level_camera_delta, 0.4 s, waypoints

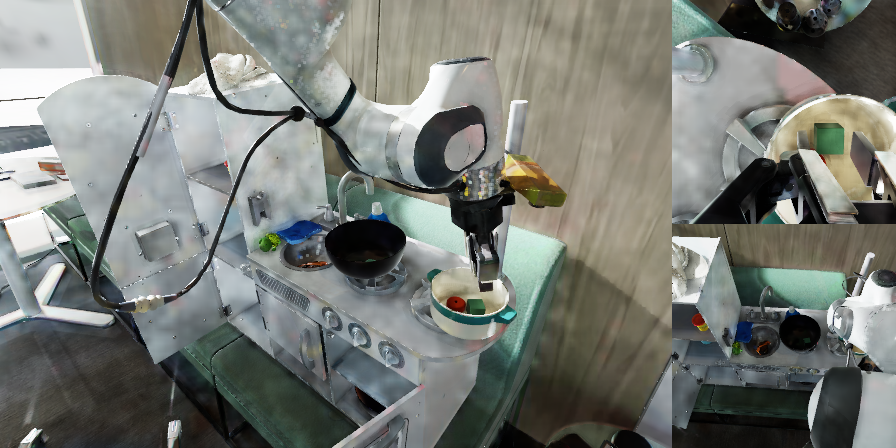R 245 344 517, 26 96 6, -11 10 -99, 37. Camera 880, 0 43 90, 100 0 0

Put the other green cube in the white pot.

R363478599486538492505
